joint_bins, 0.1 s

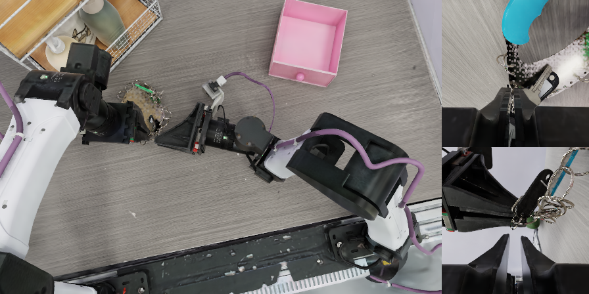R joints 43 129 47 82 -22 88, 298 107 98, 42 91 0, 3 -1 -100, 14. L joints -18 107 84 -66 5 -92, 317 150 100, -3 -8 -100, 96 -27 -1, 2. Camera 149 21 745, 16 -4 -99, -21 -98 1

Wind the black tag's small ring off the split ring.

127 128 129 125 127 135 44 128 128 128 128 128 128 0
